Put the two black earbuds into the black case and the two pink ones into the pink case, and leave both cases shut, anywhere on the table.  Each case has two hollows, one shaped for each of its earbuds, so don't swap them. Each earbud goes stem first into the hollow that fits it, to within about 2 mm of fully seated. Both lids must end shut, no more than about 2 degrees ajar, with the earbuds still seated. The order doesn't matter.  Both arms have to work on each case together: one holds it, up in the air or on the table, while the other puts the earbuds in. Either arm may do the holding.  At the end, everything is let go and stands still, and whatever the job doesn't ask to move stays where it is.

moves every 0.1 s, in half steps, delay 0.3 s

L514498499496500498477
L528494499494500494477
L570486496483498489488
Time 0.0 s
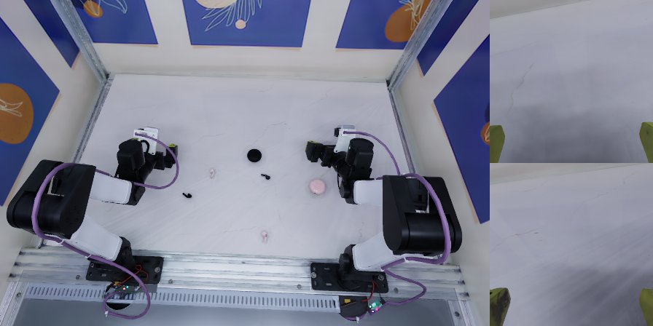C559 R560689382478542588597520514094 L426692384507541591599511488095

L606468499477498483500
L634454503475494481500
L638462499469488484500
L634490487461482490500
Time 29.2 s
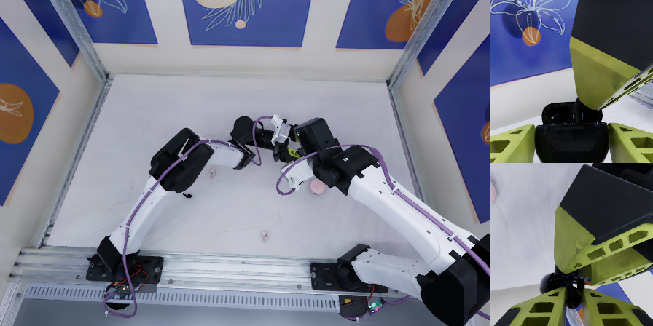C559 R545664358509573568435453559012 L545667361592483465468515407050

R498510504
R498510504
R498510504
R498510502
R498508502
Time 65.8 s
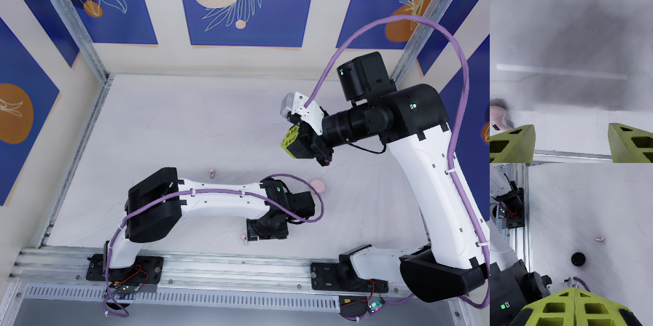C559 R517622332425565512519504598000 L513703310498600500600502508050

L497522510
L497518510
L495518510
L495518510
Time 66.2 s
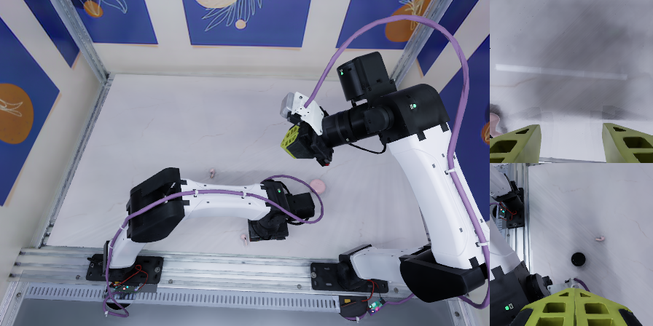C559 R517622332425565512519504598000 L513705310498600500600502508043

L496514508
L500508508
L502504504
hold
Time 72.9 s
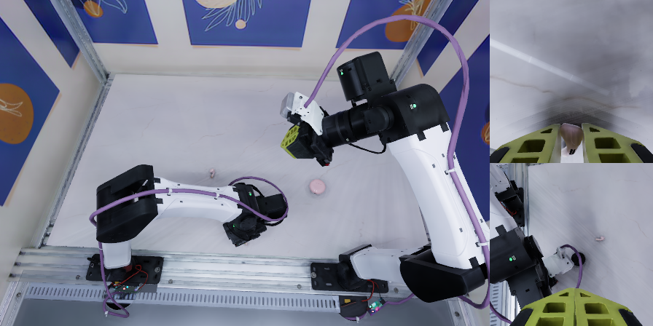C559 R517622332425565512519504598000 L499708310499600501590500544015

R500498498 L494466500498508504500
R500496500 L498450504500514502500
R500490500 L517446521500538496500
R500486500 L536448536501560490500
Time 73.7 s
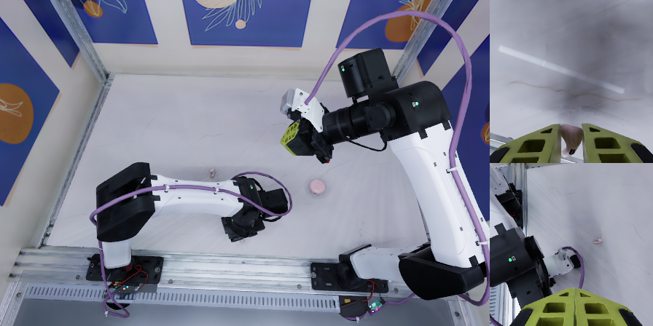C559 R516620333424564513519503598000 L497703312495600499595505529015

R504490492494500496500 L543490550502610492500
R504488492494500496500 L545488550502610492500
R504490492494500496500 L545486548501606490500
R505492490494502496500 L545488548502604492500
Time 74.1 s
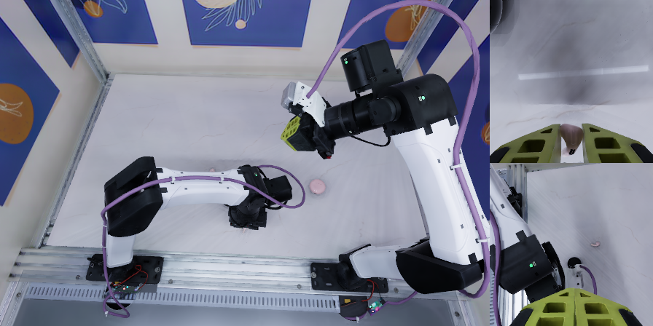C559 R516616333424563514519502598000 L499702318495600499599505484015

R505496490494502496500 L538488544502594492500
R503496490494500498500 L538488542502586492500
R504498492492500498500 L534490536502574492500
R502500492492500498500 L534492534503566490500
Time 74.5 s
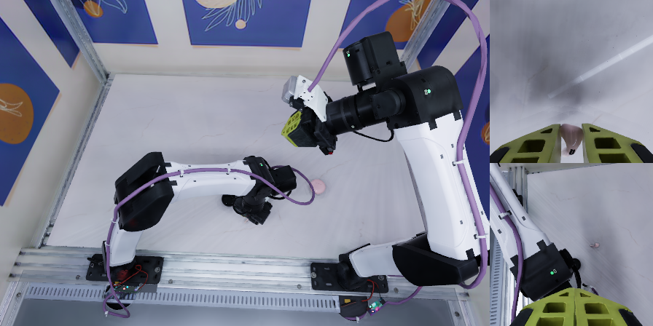C559 R516613333424564514519501598000 L503702323496600499580503441015

R502502492494500498500 L532502528503552490500
R502502492494500498500 L531512524503540490500
R502502492 L533518522503526490500
R502502494 L535522522505518488500
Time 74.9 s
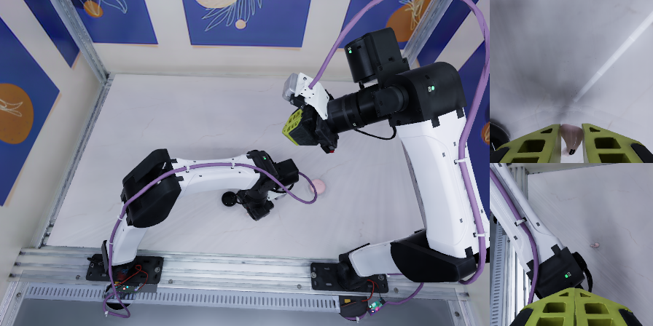C559 R517612333424564514519502598000 L504703327495600498557501418015

R502504494494500498500 L539516522507512486500
R502506494494500498500 L537512520507508484500
R502504494 L533508518505506486500
R502504496 L531506516505506488500
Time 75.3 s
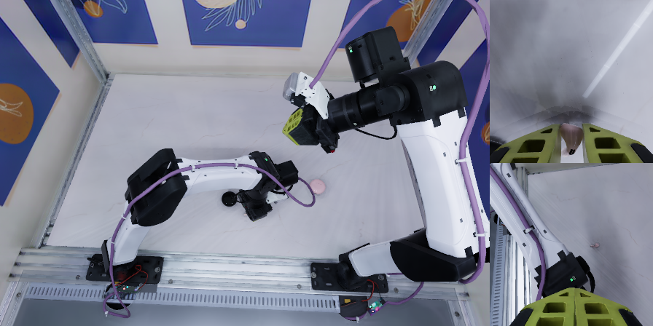C559 R517611333424564514519502598000 L503706327493600497547501412015

L531504516505504488500
L529504517505504488500
L529504517505504488500
L527502515505504490500
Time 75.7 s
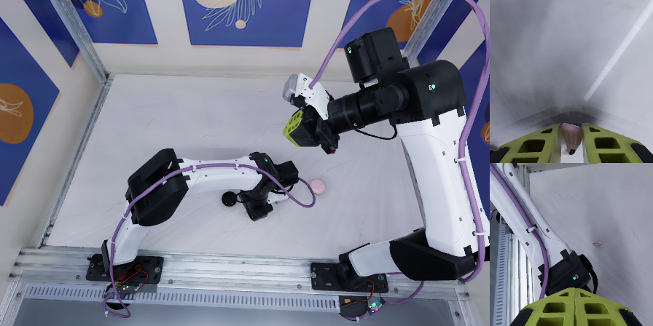C559 R517612332425565512519504598000 L504707328495600498546500411015

L521502513504502492500
L514498509502502494500
L512498507
L512498507
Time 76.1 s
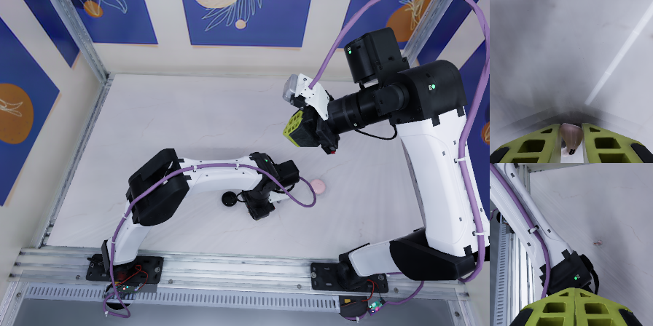C559 R517612332425565512519504598000 L506708329497600499545500411015

L510500507
L508498506
L506498502
hold
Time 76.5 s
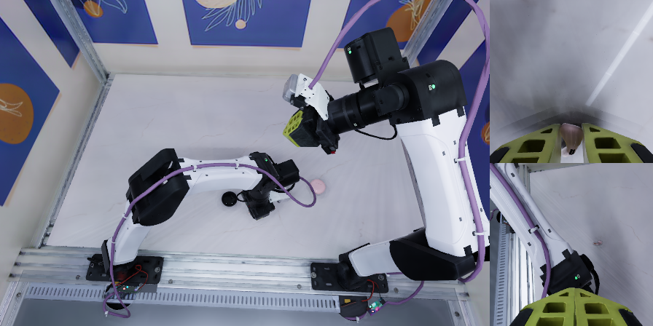C559 R517612332425565512519504598000 L506708329498600499544500410015

hold
hold
hold
hold
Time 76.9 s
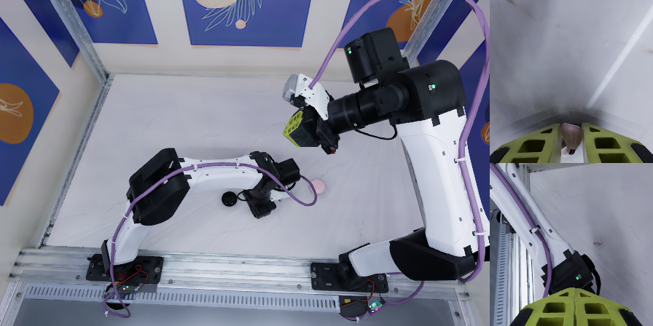C559 R517612332425565512519504598000 L508708330500600500544500410015

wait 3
L500500498500500500540
L500500498500500500540
L498500498500500502540
L496500498500500502520
L496500498500500502511
L494500498
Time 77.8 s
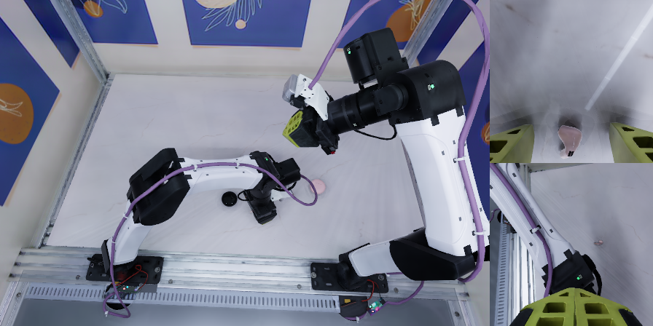C559 R517612332425565512519504598000 L508707330501600500544499410057

L494500498
L496500498
L496500498
L496488498
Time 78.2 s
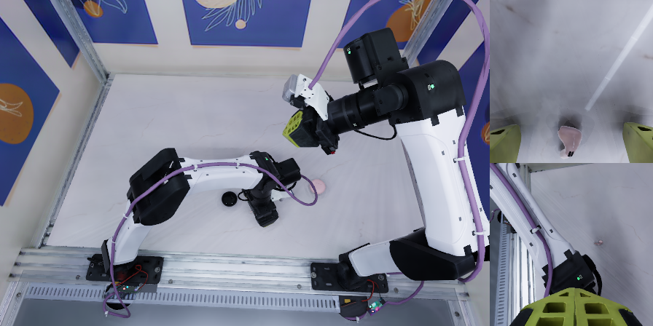C559 R517612332425565512519504598000 L508707330501600500544500410072

L494478498
L484446507500490502500
L475416517500482502500
L446398545500456500500
L416388570500434498500
L386400590502414498500
L377418594502404498500
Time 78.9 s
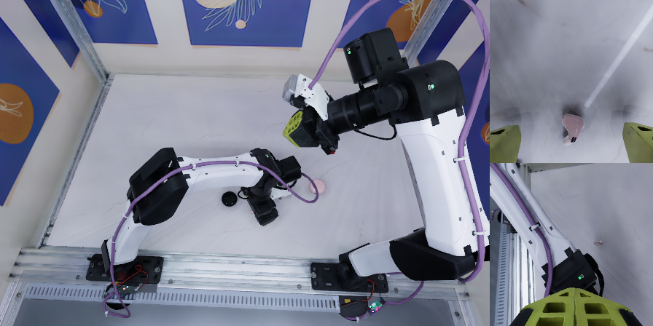C559 R517612332425565512519504598000 L507704331498600499547500412072

L380456584500404498500
L382492572498408500500
L395518557496418502500
L415526554500426498500
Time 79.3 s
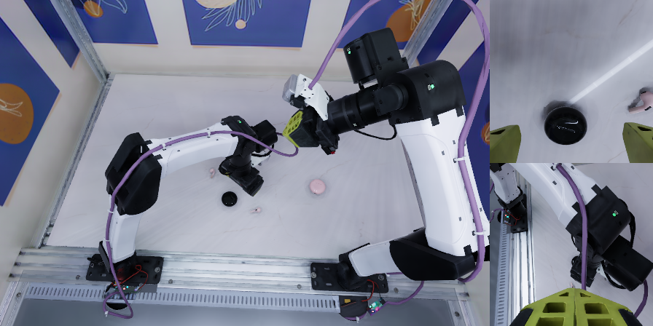C559 R517612332425565512519504598000 L495693346500600500575500434072

L440526549506440494500
L454530544508450494500
L474522531508466494500
L485516525506476494500
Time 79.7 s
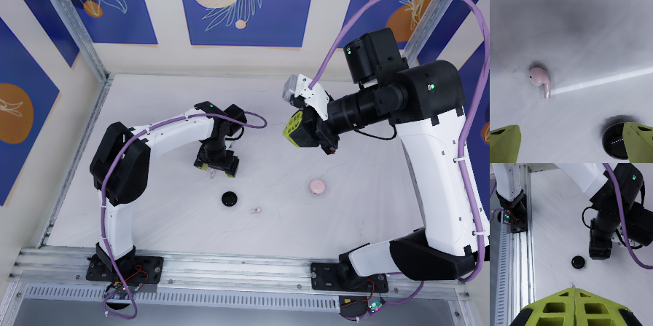C559 R517612332425565512519504598000 L475697359496600497597503477072

L495508514504486496500
L496506506502490496500
L496506500500494498500
L494506500
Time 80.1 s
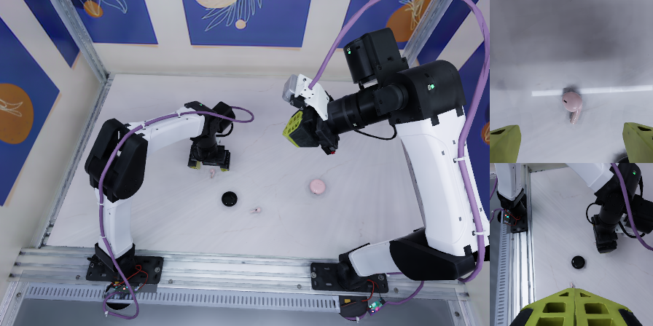C559 R517612332425565512519504598000 L470701364498600499600502494072

L494506498
L494506498
L494506498
L496502498
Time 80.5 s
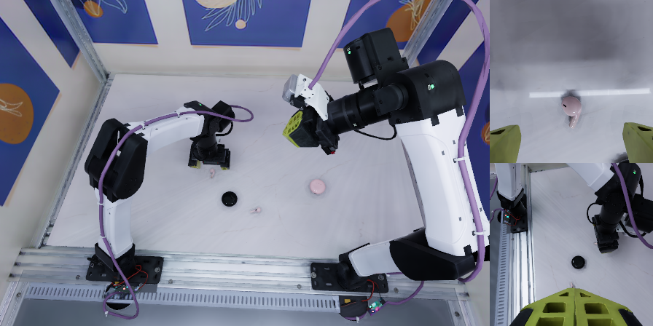C559 R517612332425565512519504598000 L471701364499600500600501495072

hold
hold
hold
hold
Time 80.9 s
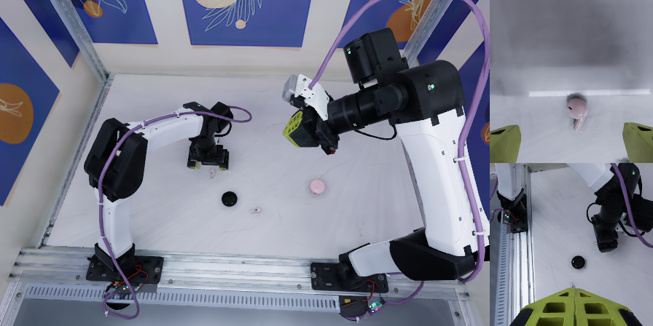C559 R517612332425565512519504598000 L469702364498600499600502497072

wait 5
L506496506502496498495
L509498510502494498495
L509504510502494498492
L509510510502496498492
L509516510502498498492
L506522508502500498492
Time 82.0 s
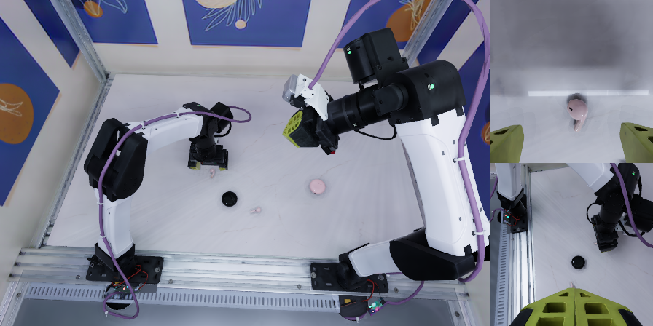C559 R517612332425565512519504598000 L469702364498600499600502498068

L504528504500500500492
L502532500498500502492
L504532502498500502492
L502528500498500502492
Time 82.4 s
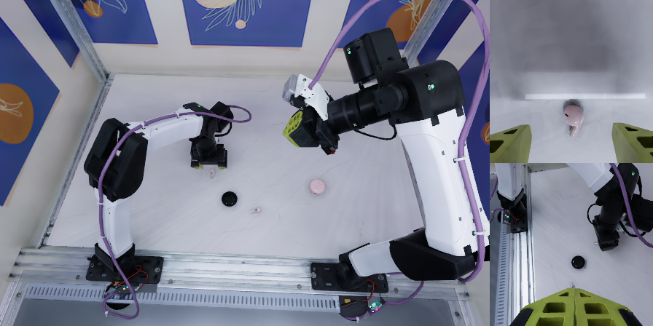C559 R517612332425565512519504598000 L470703365500600501600500499055

L502526498496500502494
L500522498
L502520500
L502520498
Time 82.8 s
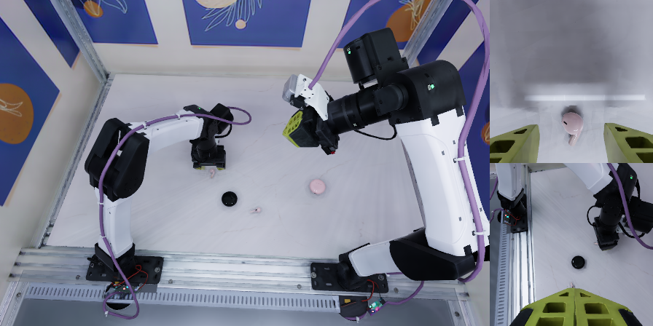C559 R517612332425565512519504598000 L470704366500600502600500500044

L502520498
L502516498
L502508500
hold
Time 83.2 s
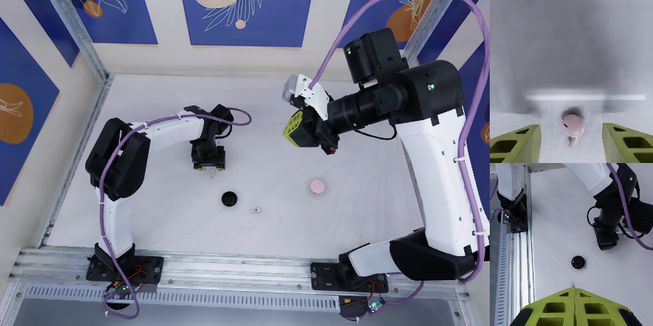C559 R517612332425565512519504598000 L470705366500600501600500500043

hold
hold
hold
hold
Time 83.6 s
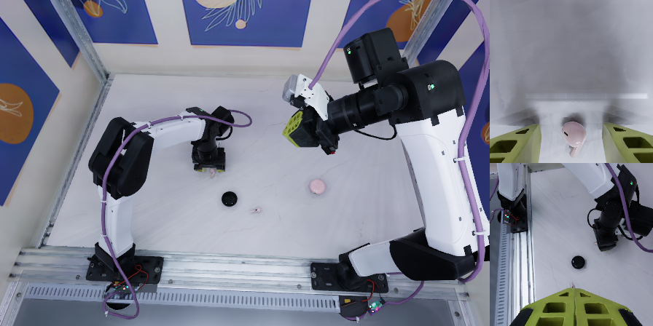C559 R517612332425565512519504598000 L470707365499600500600501500043

L502498502500500500495
L502498502500500500495
L502498502500500500492
L502496502502500500492
L502496502502500500492
L502496502502500500492
L502496502502500500492
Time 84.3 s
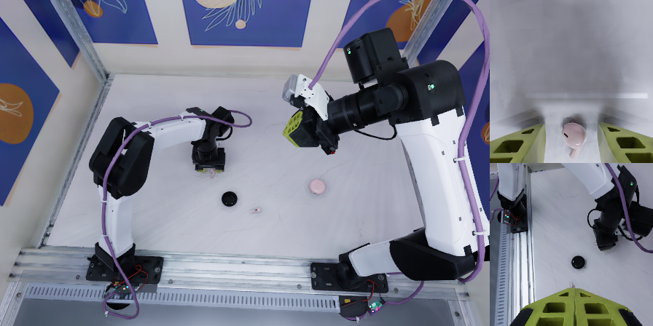C559 R517612332425565512519504598000 L470707365499600500600501500036

L502496502502500500492
L500496502502500500492
L500496502502500500492
L500496502502500500492
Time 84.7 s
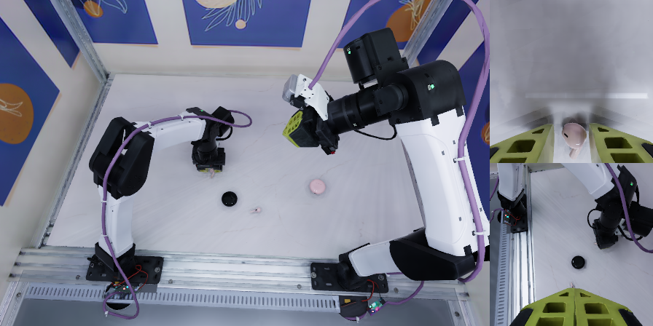C559 R517612332425565512519504598000 L470707365499600500600501500023

L500496502502500500493
L500496502502500498494
L500496502502500498495
L502496502500500498506
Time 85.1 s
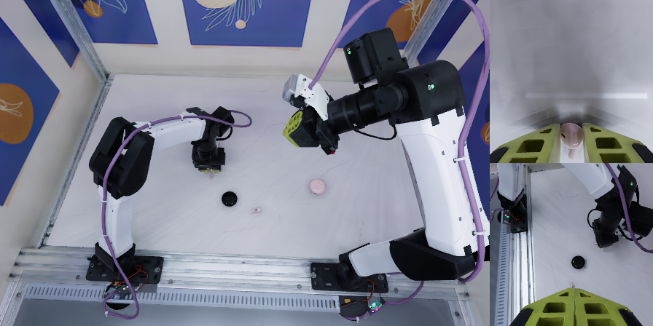C559 R517612332425565512519504598000 L470707365499600500600501500016

L502488502
L502480502
L502462502502510500500
L500448498500516500500
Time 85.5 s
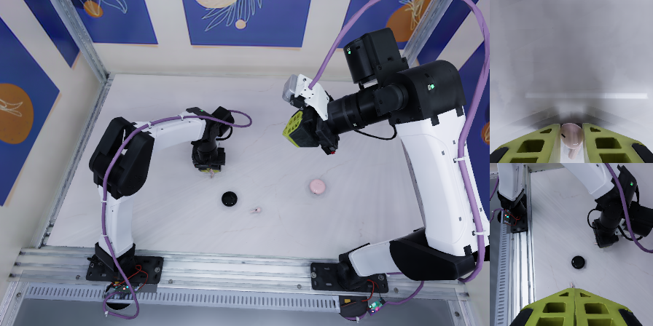C559 R517612332425565512519504598000 L470707365499600500600501500016

L496452492498540502500
L493456486498562502500
L493468482496582502500
L493474484498594502500
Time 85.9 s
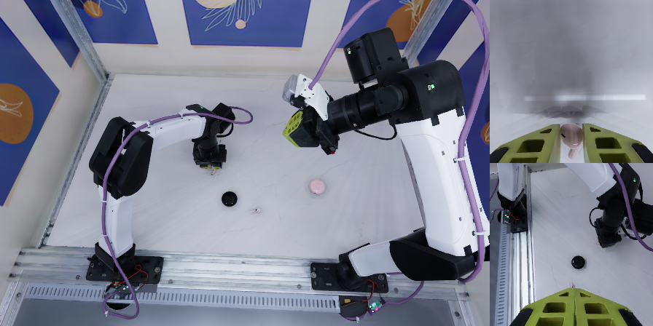C559 R517612332425565512519504598000 L471705367500600502600500497016

L495478486498602502500
L497478488498606500500
L497480486498608500500
L499480486498610500500
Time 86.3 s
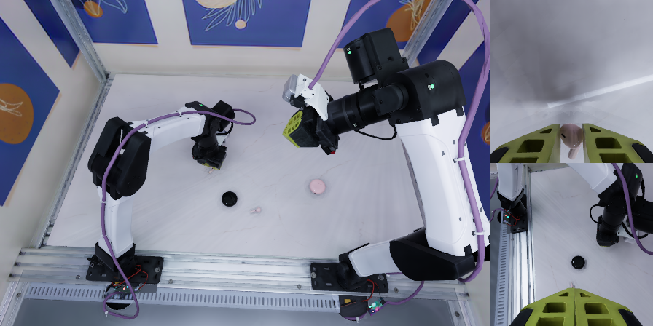C559 R517612332425565512519504598000 L471703367500600501593500463016

L499482486498606500500
L501482486498602500500
L501482486498594500500
L503482484498586500500
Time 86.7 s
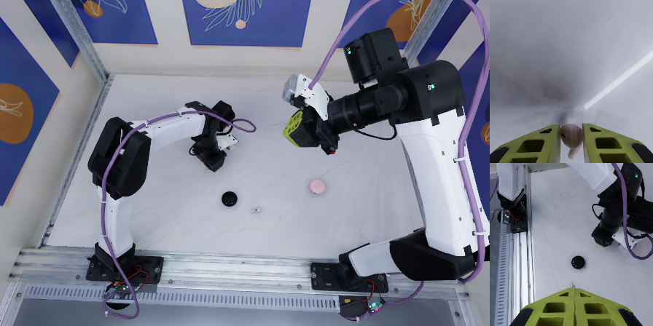C559 R517612332425565512519504598000 L471703366500600500565500424016

L503484484498576500500
L503486484498566500500
L501498484498552500500
L501508486498540500500
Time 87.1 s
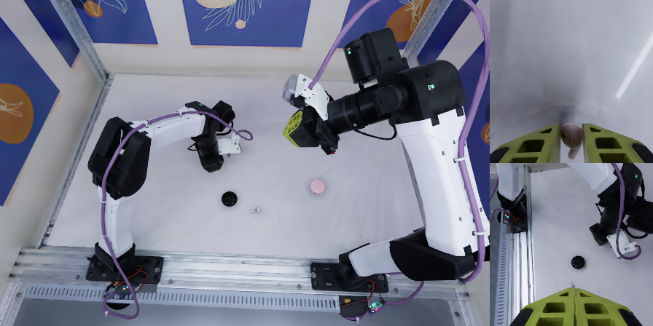C559 R517612332425565512519504598000 L471703366501600500529500404016

L499518486498528500500
L499528484496520500500
L499528482496514502500
L499524484496510502500
